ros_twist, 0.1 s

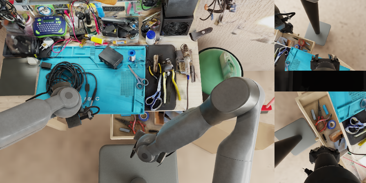R 267 -103 -44, 16 -21 -97, 84 -48 24, 0. L 339 231 103, -8 0 -100, -33 94 3, 60. Camera 180 7 1074, 28 -1 -96, -3 -100 0

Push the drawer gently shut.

right_twist: {linear: {x: 0.059, y: 0.000, z: -0.002}, angular: {x: 0.00, y: -0.12, z: 0.00}}
right_gripper: {position: 0.000}
left_twist: {linear: {x: 0.000, y: 0.000, z: 0.000}, angular: {x: 0.00, y: 0.00, z: 0.00}}
left_gripper: {position: 0.060}
